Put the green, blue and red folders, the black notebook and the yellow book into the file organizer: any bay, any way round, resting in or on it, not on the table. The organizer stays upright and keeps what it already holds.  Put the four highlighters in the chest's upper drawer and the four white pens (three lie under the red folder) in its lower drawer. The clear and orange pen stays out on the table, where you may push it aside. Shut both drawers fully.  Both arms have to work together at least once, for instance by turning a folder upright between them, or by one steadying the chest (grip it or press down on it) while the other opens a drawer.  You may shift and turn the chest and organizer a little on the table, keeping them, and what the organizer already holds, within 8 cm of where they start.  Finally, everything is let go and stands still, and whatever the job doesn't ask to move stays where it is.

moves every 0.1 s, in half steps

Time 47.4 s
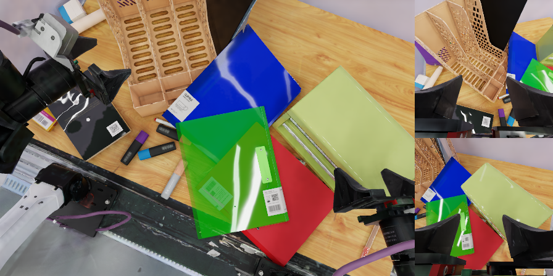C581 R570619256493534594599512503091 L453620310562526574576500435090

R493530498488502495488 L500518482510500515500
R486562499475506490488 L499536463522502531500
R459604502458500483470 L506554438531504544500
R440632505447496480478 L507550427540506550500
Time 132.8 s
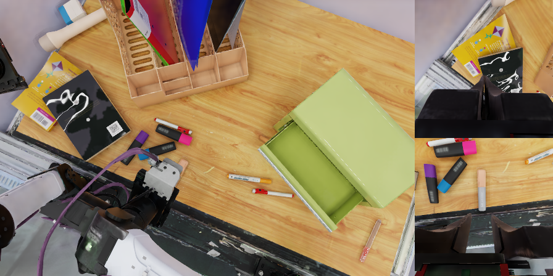C581 R473663242529583548587498451043 L390650306484590540593500538000

R501502504
hold
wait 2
R495520518504496504500
R488538535508494509500
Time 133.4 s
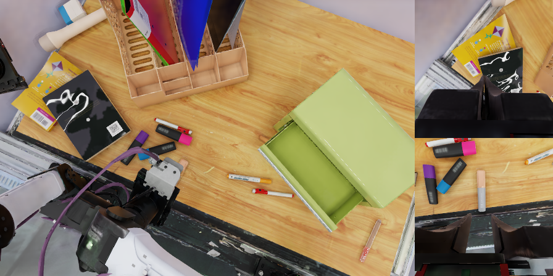C581 R474665243529583548587497451043 L390650306484590540593500538000

R497562545508492509500
R500568554509492510500
R499562544508494509500
R495552534508496509500
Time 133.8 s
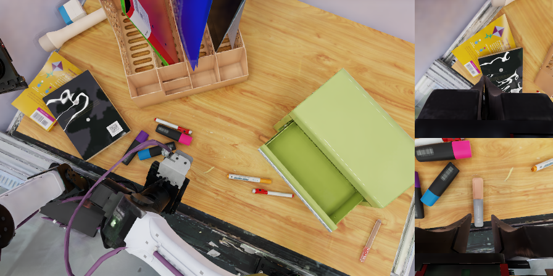C581 R478676247529583548588497452043 L390650306484590540593500538000

R487540522507496507500
R488538511507496505500
R493534507504498502500
R496528504
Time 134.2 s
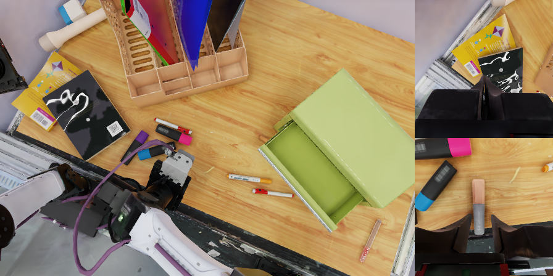C581 R478682248529583548588497453043 L390650306484590540593500538000

R494516505
R494508505
R493504507
R493504507
R493504507
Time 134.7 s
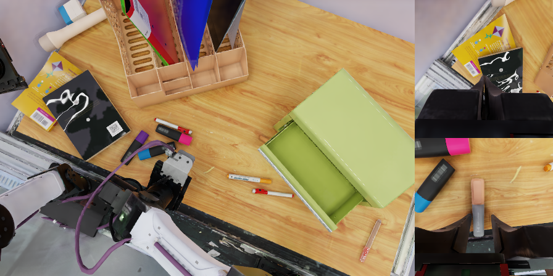C581 R478683248529583548588497453043 L390650306484590540593500538000

R493504507
R494504505
R494504502
R496502501
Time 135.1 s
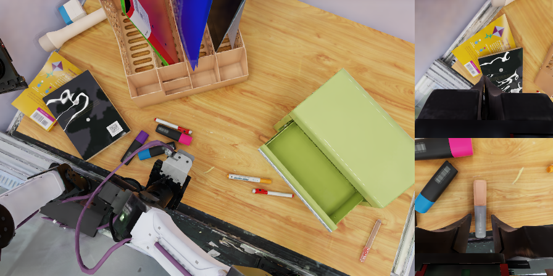C581 R478683249528582550588499453043 L390650306484590540593500538000

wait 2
R500502497
R500502497
R500502497
R500502497
R500502497
R500502497
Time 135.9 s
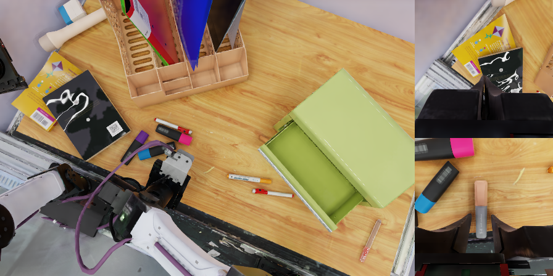C581 R477684249527582550588499453043 L390650306484590540593500538000

R500502497499500499460
R500502497499500499460
R502502496499500499469
R500502494497500500478
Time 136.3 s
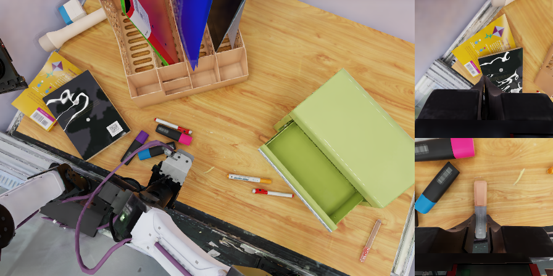C581 R477683250527582551588500453023 L390650306484590540593500538000

R500502494497500500478
R502502496497500500478
R502502496
R502502496
R500502494
R500502494
R502502496
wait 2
R499502496
R499502496
hold
R509474492495498494490
R516446485491494490490
R538410477483478483490
R555376475477464480490
R586352474473444479490
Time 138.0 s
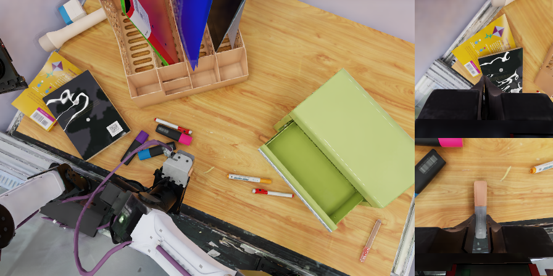C581 R483679244531585543592485463023 L390650306484590540593500538000

R616338477470432478490
R646348472466424474490
R662366463462420467490
R661382461460418464490
